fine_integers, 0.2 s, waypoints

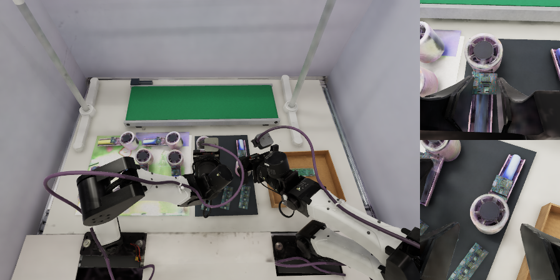R 247 -137 95, 75 38 -55, 42 -91 -6, 79. L 293 18 77, 96 6 -26, 7 -100 0, 27. Camera -113 9 851, 52 0 -86, 2 -100 2
24696,-13657,9514,-25085,-5043,-13327,7862,29325,1814,7726,-24642,-825,-18823,2739

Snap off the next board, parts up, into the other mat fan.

24697,-13656,9515,-25085,-5042,-13327,7934,29393,2242,6065,-24975,-312,-18578,0
